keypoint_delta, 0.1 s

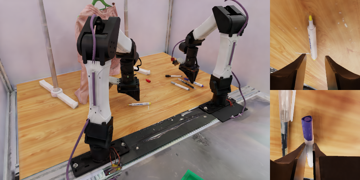R 337 514 947, -5 100 -1, 70 4 71, 12. L 5 481 728, 4 100 4, -6 -3 100, 31. Camera 532, 0 52 85, 100 0 0

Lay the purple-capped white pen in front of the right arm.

R503504503514501516498499499 L498499502489501495493498486
